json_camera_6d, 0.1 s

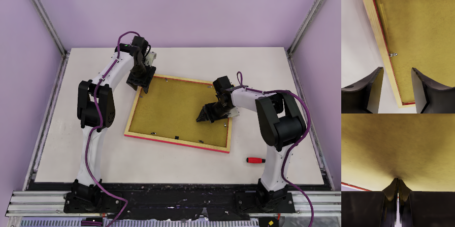R 125 26 1075, -35 37 86, 28 92 -28, 0. L -126 -110 1098, 13 27 95, 94 28 -21, 46. Camera 968, -1 -50 -86
{"right": {"position": [0.125, 0.026, 1.075], "rotation": [0.895, -0.145, 0.423, 0.280, 0.919, -0.278], "gripper": 0.000}, "left": {"position": [-0.126, -0.110, 1.098], "rotation": [0.325, -0.920, 0.220, 0.937, 0.281, -0.208], "gripper": 0.046}}

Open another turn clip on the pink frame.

{"right": {"position": [0.141, 0.049, 1.085], "rotation": [0.919, -0.166, 0.358, 0.296, 0.889, -0.350], "gripper": 0.000}, "left": {"position": [-0.140, -0.130, 1.122], "rotation": [0.183, -0.947, 0.264, 0.981, 0.158, -0.113], "gripper": 0.048}}
